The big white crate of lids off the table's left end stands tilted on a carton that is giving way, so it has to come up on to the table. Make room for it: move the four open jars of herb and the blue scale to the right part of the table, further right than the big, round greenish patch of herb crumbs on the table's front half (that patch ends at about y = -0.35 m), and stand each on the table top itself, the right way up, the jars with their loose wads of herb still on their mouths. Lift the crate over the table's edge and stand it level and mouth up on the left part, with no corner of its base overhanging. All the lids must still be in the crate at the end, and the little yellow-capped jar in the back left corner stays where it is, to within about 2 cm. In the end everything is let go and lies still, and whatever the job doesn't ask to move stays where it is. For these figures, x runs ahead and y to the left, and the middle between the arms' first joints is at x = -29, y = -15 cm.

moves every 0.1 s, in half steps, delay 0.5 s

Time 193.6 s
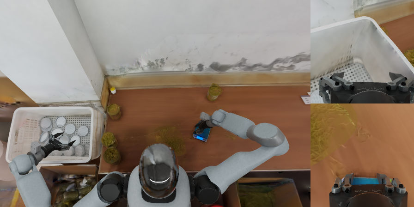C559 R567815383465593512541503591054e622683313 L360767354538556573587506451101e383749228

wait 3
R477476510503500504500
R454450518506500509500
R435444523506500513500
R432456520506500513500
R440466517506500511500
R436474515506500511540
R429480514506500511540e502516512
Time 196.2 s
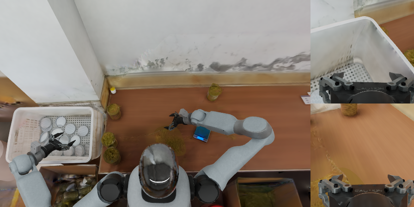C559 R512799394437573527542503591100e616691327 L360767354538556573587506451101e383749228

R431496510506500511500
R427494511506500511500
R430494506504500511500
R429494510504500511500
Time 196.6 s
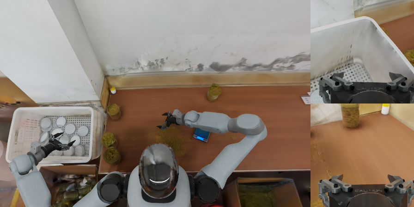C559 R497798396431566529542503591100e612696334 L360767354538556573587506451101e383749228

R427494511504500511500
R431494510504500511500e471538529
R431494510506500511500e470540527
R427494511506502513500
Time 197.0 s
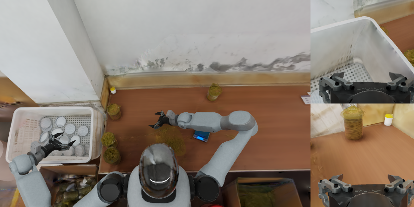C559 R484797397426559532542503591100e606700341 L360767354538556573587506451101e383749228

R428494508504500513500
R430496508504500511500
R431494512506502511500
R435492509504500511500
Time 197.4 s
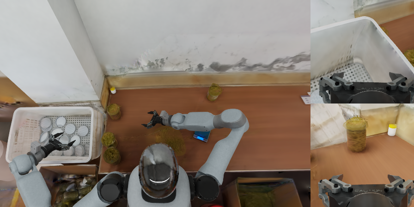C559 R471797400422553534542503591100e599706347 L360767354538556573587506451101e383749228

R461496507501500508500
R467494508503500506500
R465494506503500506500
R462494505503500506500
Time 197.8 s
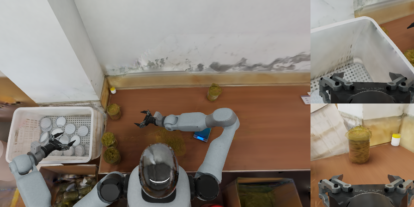C559 R457796401418544536542503591100e592713352 L360767354538556573587506451101e383749228

R470496505
R474496502501500504500e490522504
R480494503e496524501
R484496503501502504500
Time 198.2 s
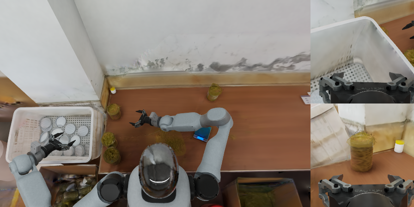C559 R451795402416541537542504591100e587716354 L360767354538556573587506451101e383749228

R485494505
R484496501501500504500
R484494503
R486496500
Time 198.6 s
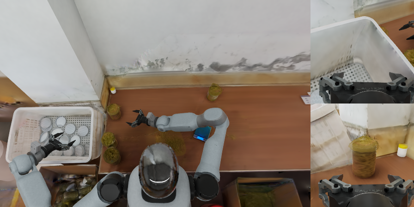C559 R445795403415539537541504591100e583719356 L360767354538556573587506451101e383749228

R488496500
R492496499
R494496501
R494496499
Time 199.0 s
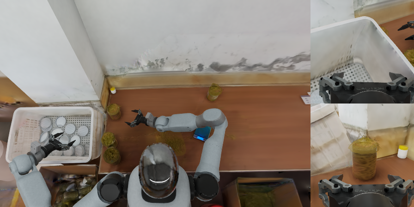C559 R443795404415537538542504591100e582721356 L360767354538556573587506451101e383749228

R496496499
R496496499
R496498501
hold
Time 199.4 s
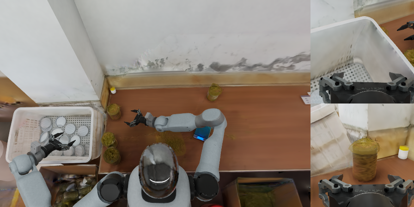C559 R442795404415537538542504591100e582722356 L360767354538556573587506451101e383749228

hold
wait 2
R478510512
R453518522
R440524527
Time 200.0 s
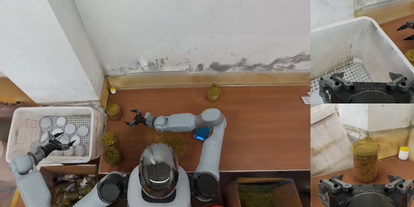C559 R442794404415536538542504591100e580722357 L360767354538556573587506451101e383749228

R442524530
R445526532
R445524532e446542503
R445524532e445544501
R445524532
R452522529
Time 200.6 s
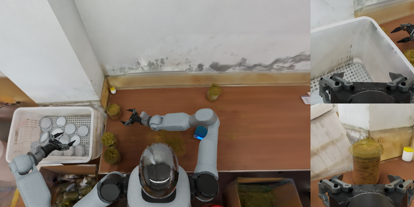C559 R431799408415536537542504591100e571727359 L360767354538556573587506451101e383749228

R460520527
R471514521
R478510516
R492506510500502502460
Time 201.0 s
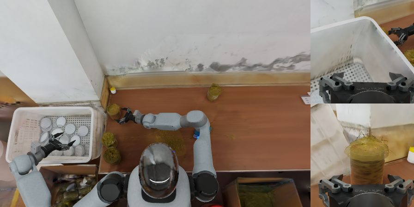C559 R419803413415536537541504591100e560734359 L360767354538556573587506451101e383749228

R499502504500502502460
R500500502500500500460
R500500502500500500460
R500500502500500500460
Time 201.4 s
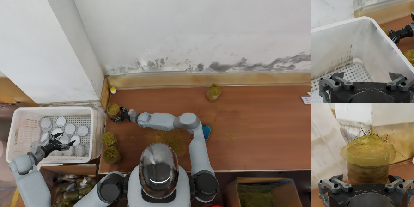C559 R412806417415537537541503591100e553740358 L360767354538556573587506451101e383749228

R500500500500500500460
R500488500
R500476500
R502456502
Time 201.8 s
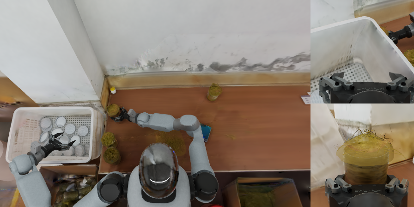C559 R412807418415536538542504591084e553744357 L360767354538556573587506451101e383749228

R503444504e512456510
R500460502e505466507
R500486500
R504504499
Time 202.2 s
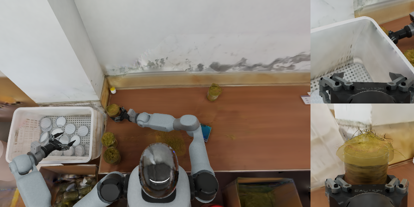C559 R412806417415536538542504591084e553743358 L360767354538556573587506451101e383749228

hold
hold
hold
hold
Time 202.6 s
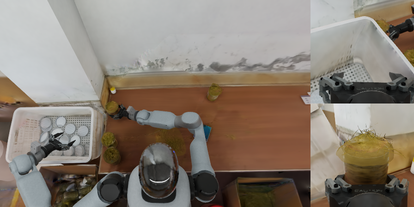C559 R411798418415536538542504591084e555738359 L360767354538556573587506451101e383749228

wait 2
R528500509500504500490
R558500516500508500490
R573500522502512500490
R568498515500510500490
R561498510500508500490
R564498515500510500490
R566498515500510500490e542476497
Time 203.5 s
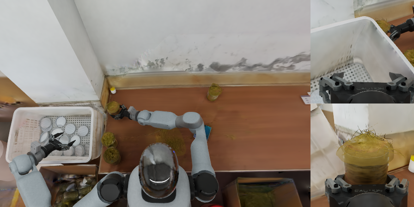C559 R418798420416536541545504589084e559737359 L360767354538556573587506451101e383749228

R563498513500510500490e538474495
R566498515502510500490
R566500515500510500490
R566500515500510500490
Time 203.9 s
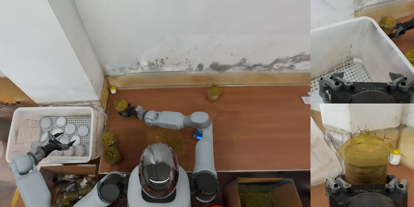C559 R432798424420536547552504585084e569735358 L360767354538556573587506451101e383749228

R564496517500510500490
R566498517500510500490e535474492
R564498517500510500490e529472493
R566498517502510498490
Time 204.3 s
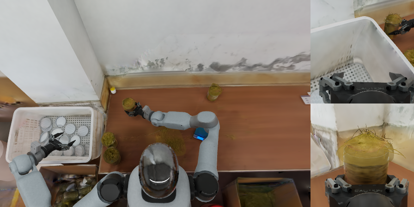C559 R444798427423536553558504581084e577732357 L360767354538556573587506451101e383749228

R568498517502512500490
R566498515500510500490
R564500515500510500490
R566498519500510500490
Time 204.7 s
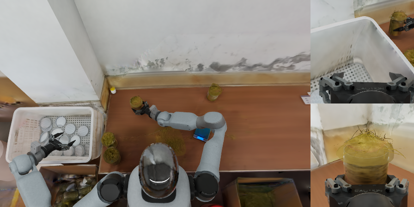C559 R458798431427536559564505577084e585730354 L360767354538556573587506451101e383749228

R564500517500510500490e526480487
R566498517500510500490e526478487
R568498517502510498490
R568498519500512498490
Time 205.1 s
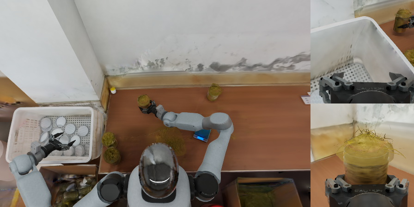C559 R473798435433536565571504570084e593727351 L360767354538556573587506451101e383749228

R564498517500510500490
R566498519500510500490
R566500519500510500490
R564498517500510500490
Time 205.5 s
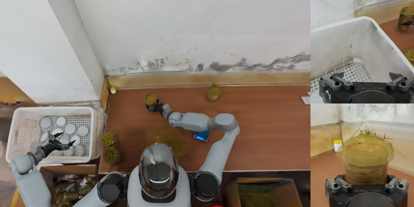C559 R486798438438536570576504565084e599724348 L360767354538556573587506451101e383749228

R568498517500510500490
R566498517500510500490
R566498519502512500490
R566498519502512500490
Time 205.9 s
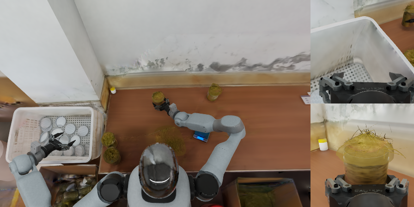C559 R500798442444536575581504559084e605723344 L360767354538556573587506451101e383749228

R566500519500510500490
R569498521500510500490
R571496522500512500490
R569498521500512500490
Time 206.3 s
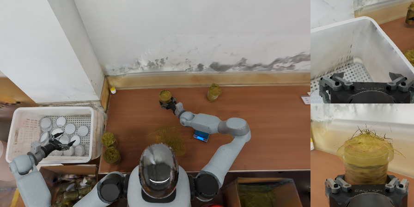C559 R515798446451536579586504552084e611722339 L360767354538556573587506451101e383749228

R569498521500510500490
R570498520502510500490
R571498522502512500490
R569500521500512500490
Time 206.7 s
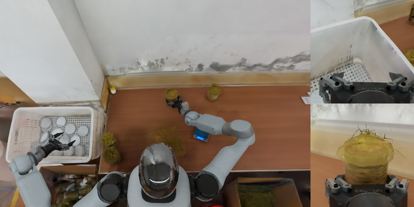C559 R527798449456536582589504545084e615722336 L360767354538556573587506451101e383749228

R570500520500512500490
R569498521500510498490
R566500519500510498490
R570500520500512500490
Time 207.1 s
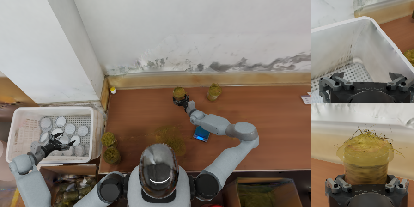C559 R543798454464535586593504537084e619722332 L360767354538556573587506451101e383749228

R570502520500512500490
R558510518502508500490
R543512515
R536516510500502500490
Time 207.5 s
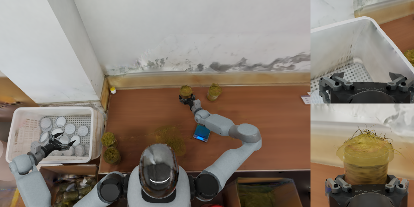C559 R557798457471536589595504530084e621722329 L360767354538556573587506451101e383749228

R530510509
R519512507e493496509
R511514504e492496512
R503514504
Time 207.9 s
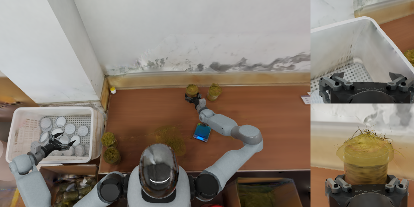C559 R568800460476536590597504524084e622723328 L360767354538556573587506451101e383749228

R501510504
R500510502
R498510502
R496512503
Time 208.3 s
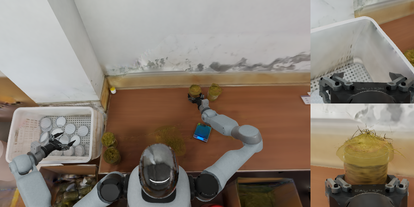C559 R573803461477536591597504523084e622723328 L360767354538556573587506451101e383749228

R496512501
R496508501e490492512
R496504501500500500517e492490512
R494502501500500498517
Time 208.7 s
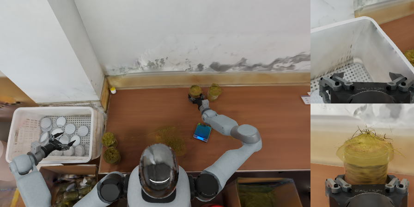C559 R574805462477536591597504523084e621724329 L360767354538556573587506451101e383749228

R496502501500500500515
R494500501500498500505
R494500501
hold
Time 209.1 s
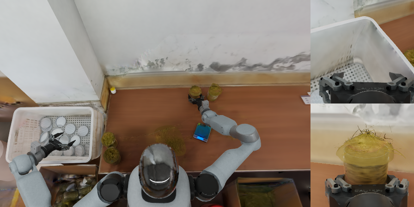C559 R574806462477535591597504523085e620724330 L360767354538556573587506451101e383749228

hold
hold
hold
hold
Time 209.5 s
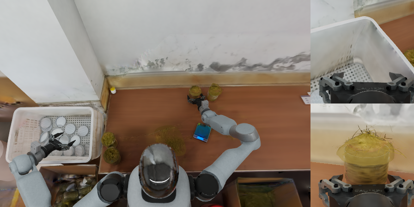C559 R574806462477535591597504523100e619723331 L360767354538556573587506451101e383749228

hold
R507490472
R513480445
R519478432
R508476430
R506474430
R504476432
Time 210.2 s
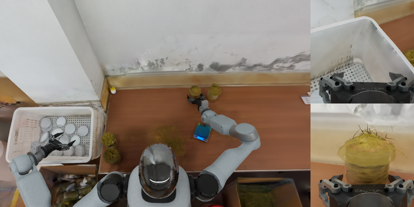C559 R573806460477535591597503524100e621722329 L360767354538556573587506451101e383749228

R479484439498492502500
R456488443498484502500
R450490448500482500500
R448494456500482500500
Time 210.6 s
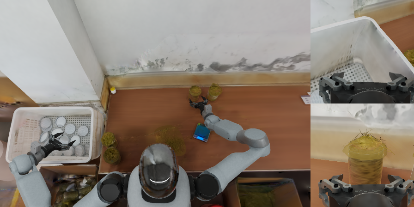C559 R577801447477535591597503523100e628718319 L360767354538556573587506451101e383749228

R437498462498478502500
R437498464500478502500
R441498466500478500500
R437498464498478500500
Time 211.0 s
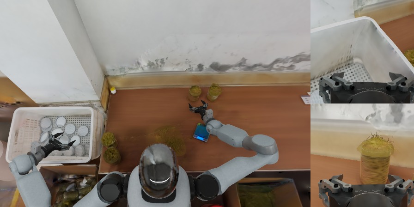C559 R570798436469536588595503532100e632716312 L360767354538556573587506451101e383749228

R437496466500478500500
R435498465500478500500e500506502
R435498465500478502500e499508504
R435496465500478502500
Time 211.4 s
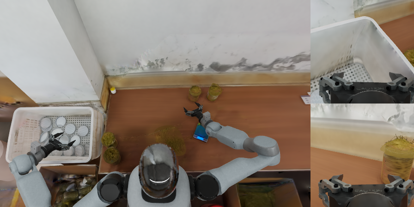C559 R559798429457536583589503545100e633715310 L360767354538556573587506451101e383749228

R435498465500478500500
R433496465500476500500
R435496467500478502500
R435498467500478500500
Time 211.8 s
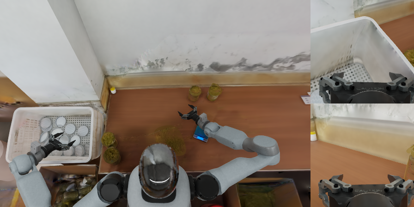C559 R546797422444536575581503559100e632715311 L360767354538556573587506451101e383749228

R433498463498476500500
R435496465498476500500
R438496468500478502500
R436496469502478502500
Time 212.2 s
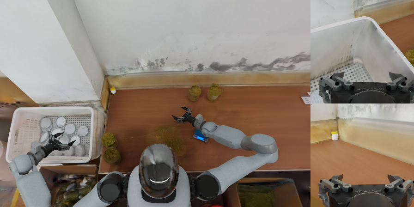C559 R531797414432536564569503572100e631715314 L360767354538556573587506451101e383749228

R438498468500478500500
R438496468500478500500
R436494469500478500500e482510525
R435494467500478502500e480512526
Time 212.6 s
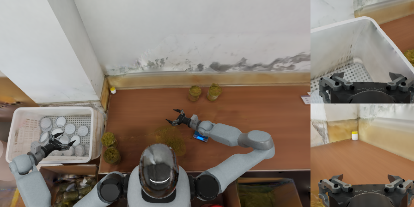C559 R518797407422536551556504583100e628715319 L360767354538556573587506451101e383749228

R438496468500478502500
R437498466500478500500
R438496468502478500500
R435496467500476500500
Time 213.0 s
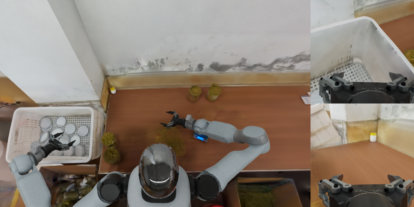C559 R505796400415536537541504591100e623715326 L360767354538556573587506451101e383749228

R436496469500476502500
R438496470500480502500
R440498468500480500500
R435496467500476500500
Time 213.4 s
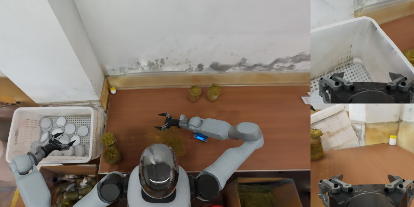C559 R492796392410536523526504596100e618716332 L360767354538556573587506451101e383749228

R436496471500478500500
R438498472500480500500e459518532
R437496466500478502500e456520530
R438496468500478502500
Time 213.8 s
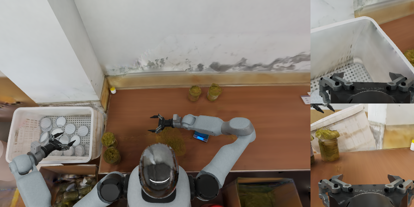C559 R481796386407536510512504599100e611717339 L360767354538556573587506451101e383749228

R438496470500478500500
R438496470500478500500
R443496473500480502500
R463498486500488502500
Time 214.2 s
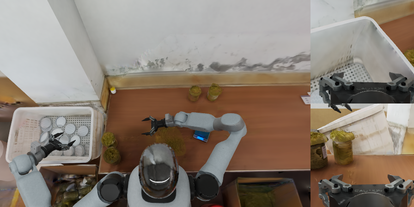C559 R468795379407536494495504600100e602718346 L360767354538556573587506451101e383749228

R470498489500492502500
R469496487498490500500
R469494483498490500500
R476496492500494502500
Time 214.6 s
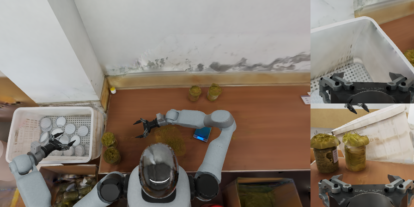C559 R455795371409536479479504598100e591720352 L360767354538556573587506451101e383749228

R480498491500494502500
R483498493500494500500
R487496494
R489498496500496500500
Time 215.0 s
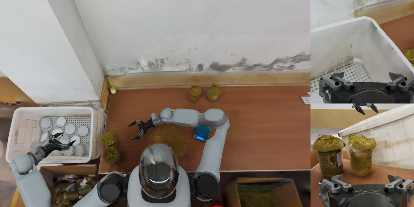C559 R449795368411536471471504596100e584722355 L360767354538556573587506451101e383749228

R489496496
R487496496500496502500e492514501
R489498496e494514501
R491498497
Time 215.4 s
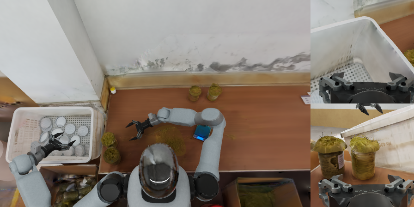C559 R445795366413536468467504594100e580722357 L360767354538556573587506451101e383749228

R496498499
hold
hold
hold
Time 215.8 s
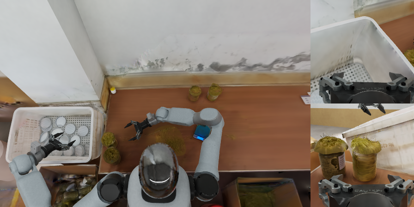C559 R443795365413536466464503593100e578723357 L360767354538556573587506451101e383749228

hold
R474508492498494500500
R449518487498488500500
R438524480500486500500
R441524486502488500500
R442524484500492500500
R442524482e451538500
R443526475e457538497
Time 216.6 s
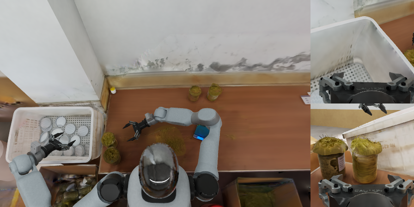C559 R437796363415536461460504591100e573726358 L360767354538556573587506451101e383749228

R442524471
R451520474
R460518479
R469514487
